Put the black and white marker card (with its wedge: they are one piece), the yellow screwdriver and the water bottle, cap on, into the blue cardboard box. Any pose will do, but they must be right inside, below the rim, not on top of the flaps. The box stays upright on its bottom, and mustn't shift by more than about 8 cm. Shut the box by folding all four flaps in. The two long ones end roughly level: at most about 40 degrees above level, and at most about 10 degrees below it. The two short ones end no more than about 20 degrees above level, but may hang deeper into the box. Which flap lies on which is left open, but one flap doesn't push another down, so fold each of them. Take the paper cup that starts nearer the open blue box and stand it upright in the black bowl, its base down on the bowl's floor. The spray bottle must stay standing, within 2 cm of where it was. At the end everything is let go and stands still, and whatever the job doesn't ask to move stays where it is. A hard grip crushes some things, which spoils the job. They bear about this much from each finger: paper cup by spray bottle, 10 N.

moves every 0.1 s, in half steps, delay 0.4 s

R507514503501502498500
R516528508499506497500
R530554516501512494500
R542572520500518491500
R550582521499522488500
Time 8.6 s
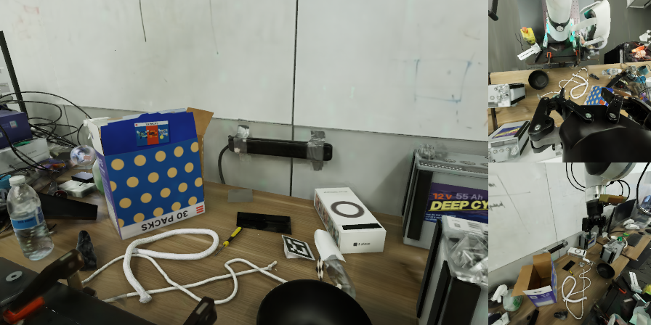C521 R479480359473594479415487550084e445399267

R555586519499524488500
R555586519499524488500
R557586520497524488500
R542562513498518490500
R544562514499520488500
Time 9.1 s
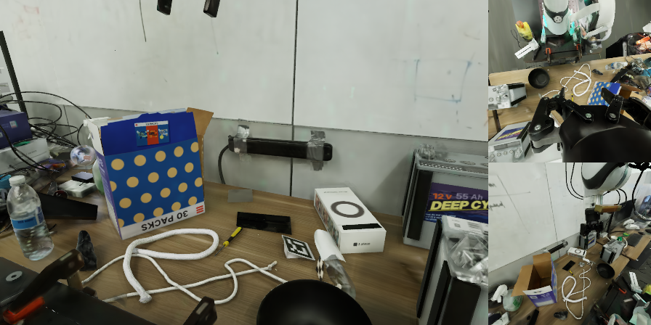C521 R484490363475595482418489556084e446399271

R546564515499522488500
R553574518500524487500
R543558511500518491500
R545562512500518491500
R546566515499520488500
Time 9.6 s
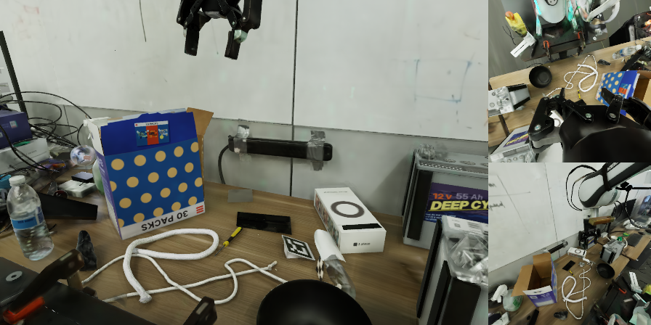C521 R491504367478596484425494566084e450399278

R553576518500524487500
R541560512498518490500
R542564513500518491500
R546568515501520489500
R553576518501524489500
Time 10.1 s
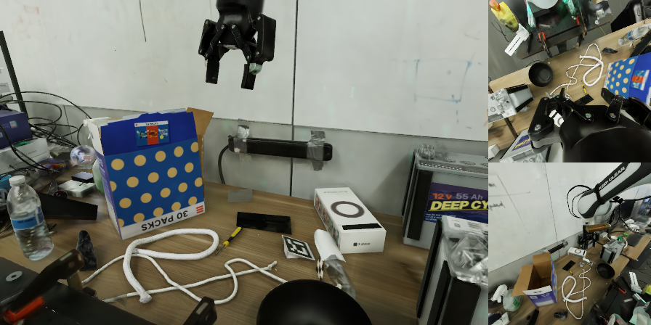C521 R497516370481597487433497574084e453400285

R541560511500518491500
R543564511500518491500
R546568515501520489500
R552576520501524489500
R542560513500518491500
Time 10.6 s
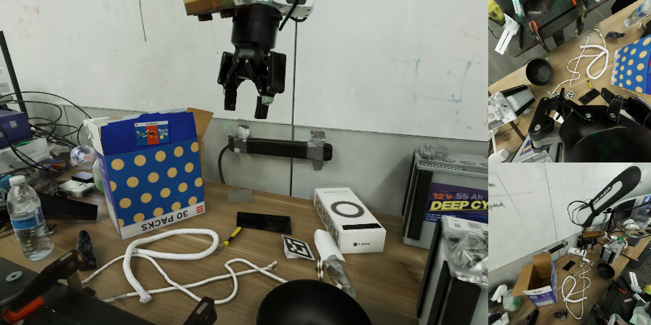C521 R504529373484598489441499581084e458402293

R544564514502518492500
R548566520502520492500
R555576524502524490500
R545558521501520494500
R545564521501520494500
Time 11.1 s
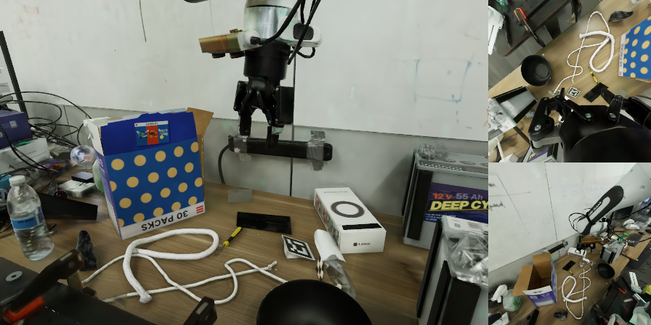C521 R509541375487599492450501587084e463406301

R547568527503522493500
R553578529504524491500
R542562524503520495500
R542568524503520495500
R545570528503522495500
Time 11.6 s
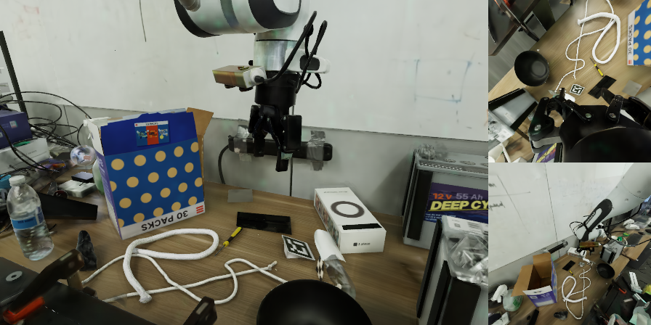C521 R515553378491599494460502592084e468410309

R550580530503526493500
R542562524503520495500
R540562523503520495500
R538556522504518495500
R537554524504518495500
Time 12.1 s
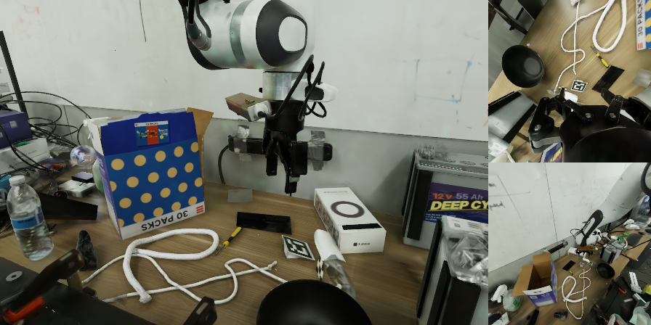C521 R521566381494600496471502596084e473417318

R535550521504516495500
R531544519503516495500
R528534515503512495500
R524526514502512496500
R520522514502510496500
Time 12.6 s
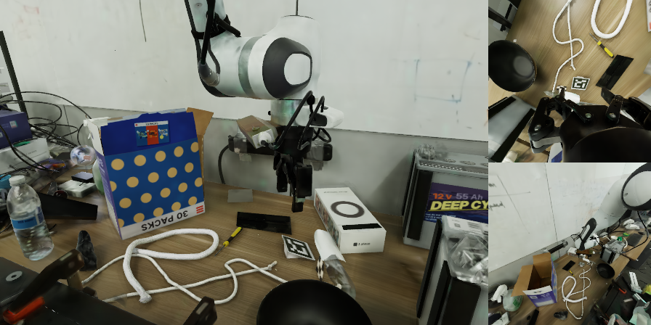C521 R526577383497600498480501598084e478425325

R518520513504510497500
R516520512504510497500
R517520510504508497500
R515516509502508496500
R514512509501506498500
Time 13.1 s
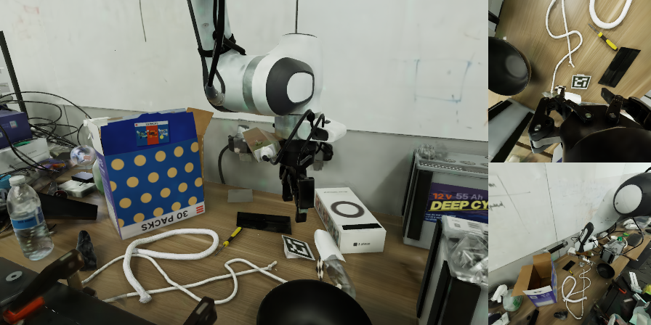C521 R529583385498600499485501599084e480430329

R512506508501506498500
R512502508
R512500508
R510500507
R508500506
